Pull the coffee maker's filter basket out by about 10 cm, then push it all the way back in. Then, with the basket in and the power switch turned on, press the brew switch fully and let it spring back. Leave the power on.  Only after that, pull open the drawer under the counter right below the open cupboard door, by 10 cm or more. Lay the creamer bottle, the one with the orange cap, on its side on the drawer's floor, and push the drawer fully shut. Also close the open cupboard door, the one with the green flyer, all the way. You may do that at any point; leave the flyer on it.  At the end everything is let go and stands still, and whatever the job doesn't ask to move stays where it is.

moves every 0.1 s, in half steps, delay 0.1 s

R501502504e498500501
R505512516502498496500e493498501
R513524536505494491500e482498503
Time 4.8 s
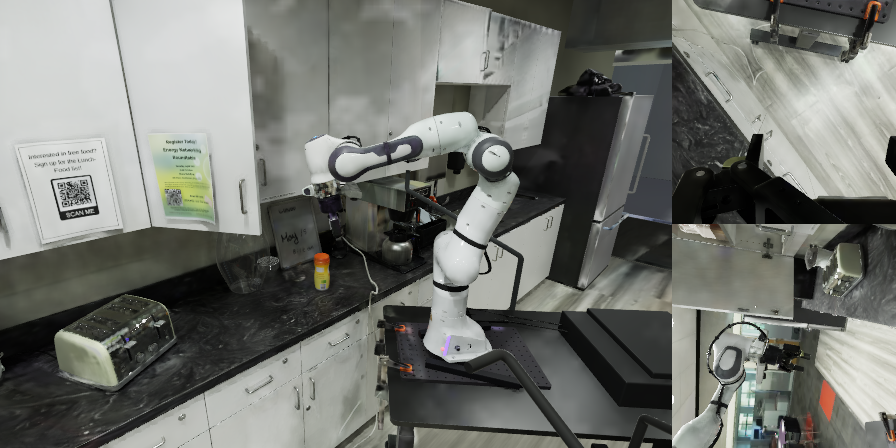C519 R502616532522598501508499400088e605537516

R523540563509490483500e472496506
R534556590512484473500e459494509
R548568612513480465500e446494512
R563576631513478457500e435494515
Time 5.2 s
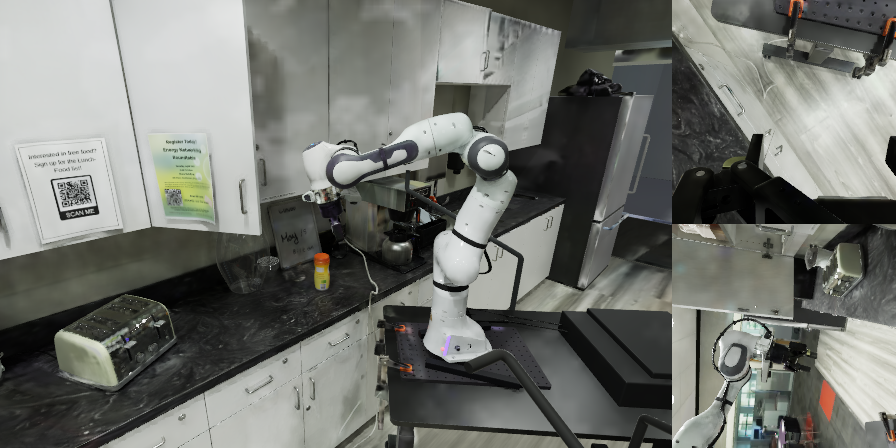C519 R506623542531595508513504401088e601537517

R580580646514474449500e427496516
R596578656512470443500e419498520
R610576665510466434500e412502523
R625568669507464427500e404506526
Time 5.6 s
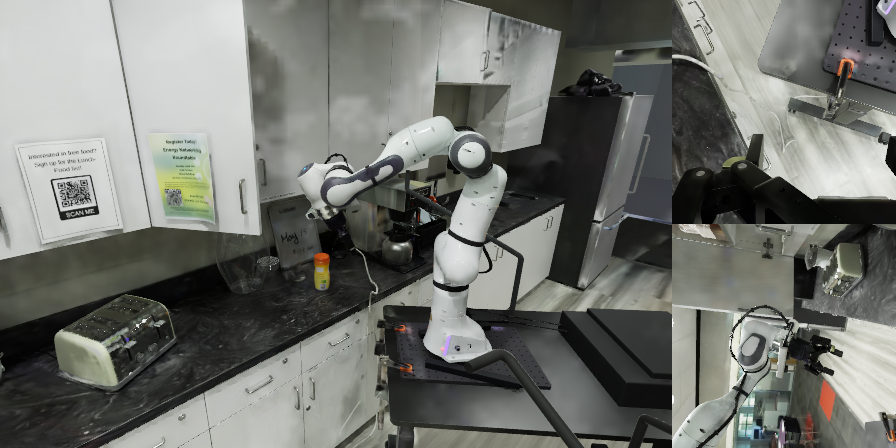C519 R519635565552583521528507404088e591537520

R639558673503462419500e398512531
R647546674497462411500e393518535
R655532674492462405500e390524537
R658518668484464398500e386532542
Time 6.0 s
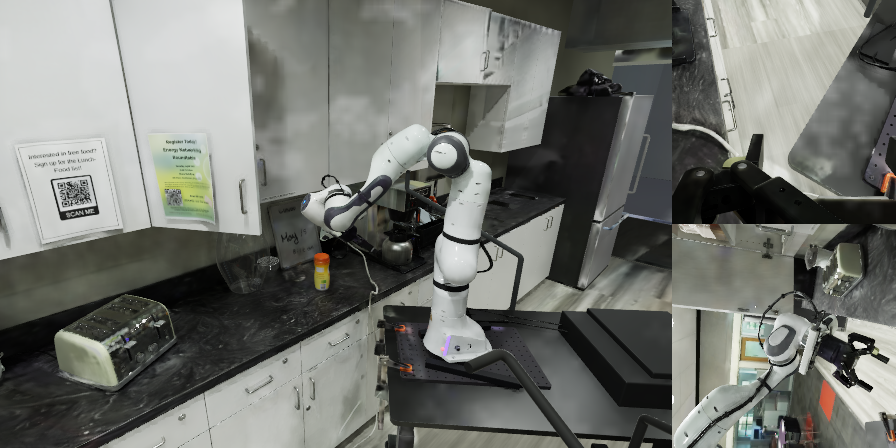C519 R541644591576555535546493411088e577538524

R657502664480464392500e386538545
R654488657474466388500e388546548
R645474648469470382500e390554550
R633464640465474380500e394560552
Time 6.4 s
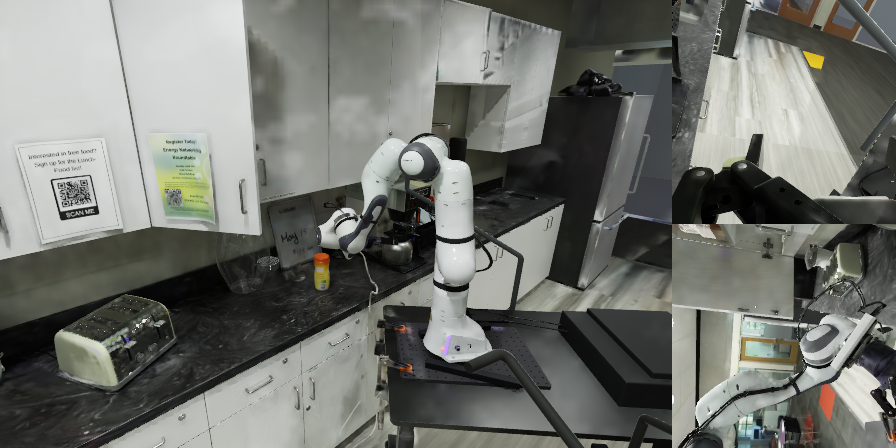C519 R565644615587513547548457423088e562544531

R620458632460478377500e396568555
R605456623458482373500e402574556
R591456614457486372500e407580557
R575462607455488373500e414586556
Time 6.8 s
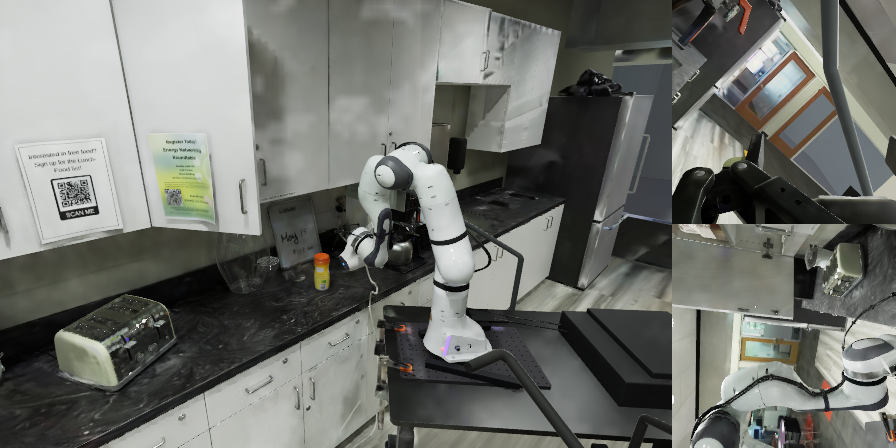C519 R584639634576472558518422440088e549553539

R562470596455492373500e422590556
R549480586455494373500e428592553
R539490576455496376500e435594553
R531502567457498379500e444596551
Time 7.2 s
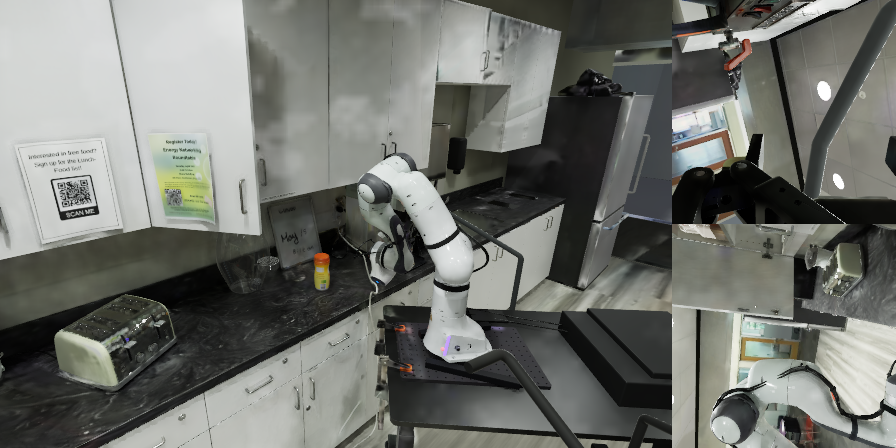C519 R593635648548449572468414460088e539565546

R527512558459500382500e451596548
R525522549463500387500e458594547
R523532540465500393500e464592545
R524540532467500399500e472588542
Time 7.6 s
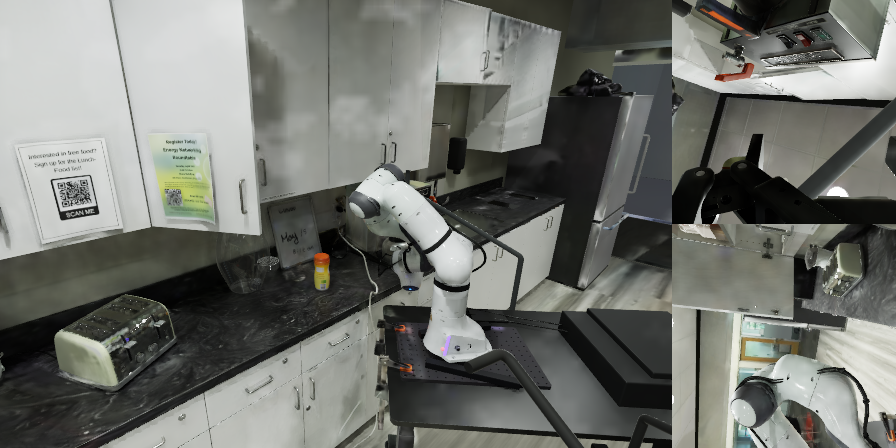C519 R598638655517447583426437476088e532577553

R524544524468498406500e477582538
R525544516471498414500e483576533
R525542509474498421500e488568530
R524540504479498430500e491560527
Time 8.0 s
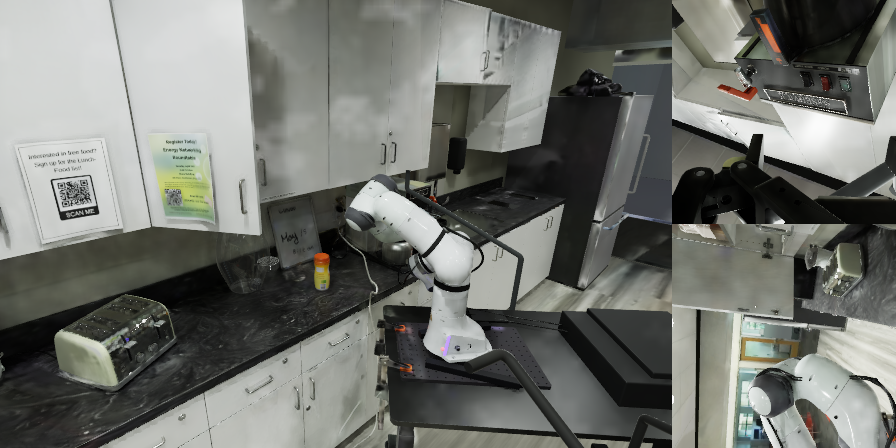C519 R603645658496459591406470483088e529588558

R521536501482498441500e496552524
R520532500485496451500e499542521
R514524499488498461500e501532517
R512514499494498472500e504518515
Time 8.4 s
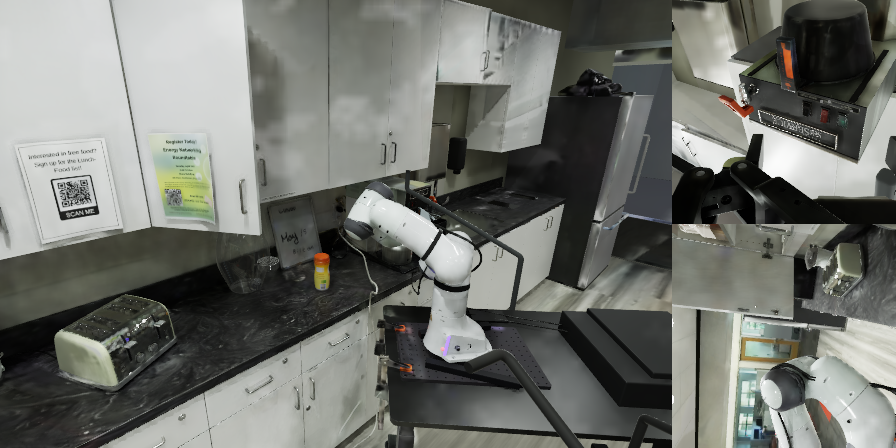C519 R606650658486470595402492483088e528596560

R507506499498498481500e506508511
R503500500500498487500
R503496500501500492500
R504496502501500494500
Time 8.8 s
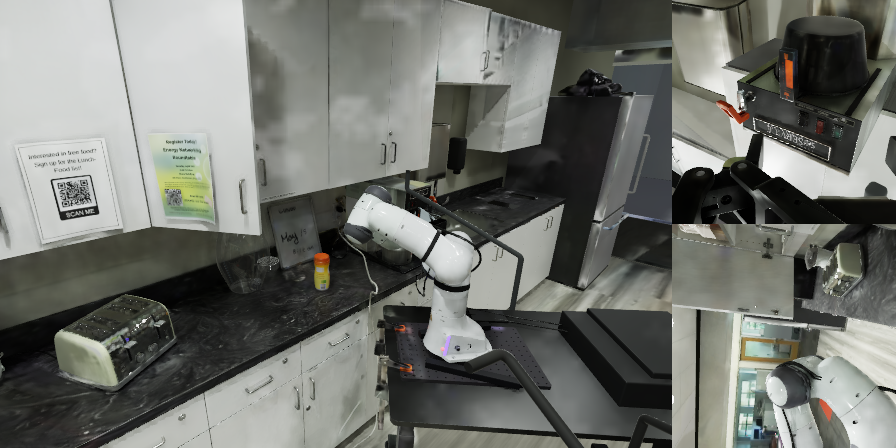C519 R606652658484473595402497483088e527598561

R504494502
R504494502
R506494501
R503496500
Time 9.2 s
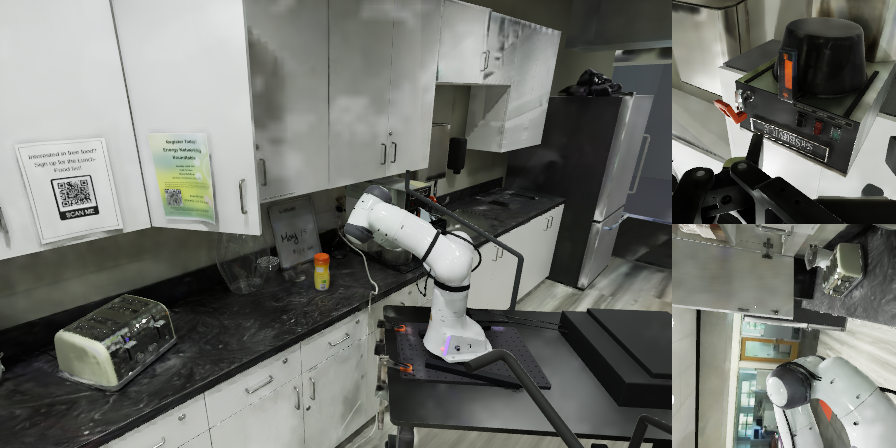C519 R606651658483473595402500482088e528598561

hold
hold
hold
hold
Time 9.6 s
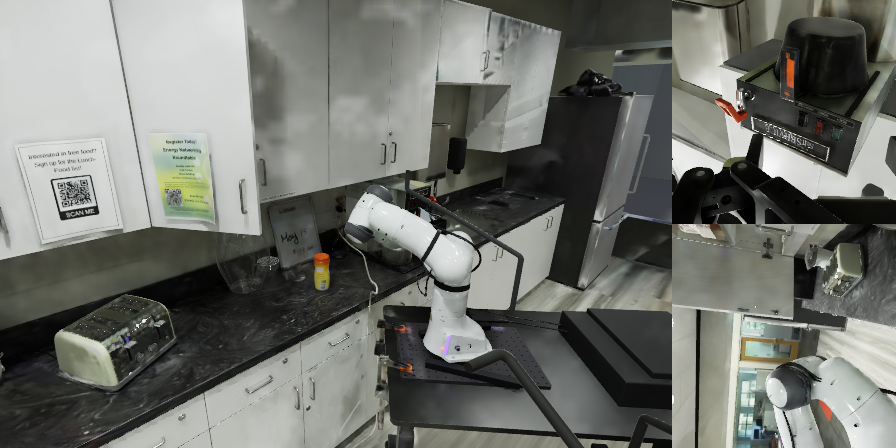C519 R607651658483473595402500482088e528598562

hold
hold
hold
R503504498
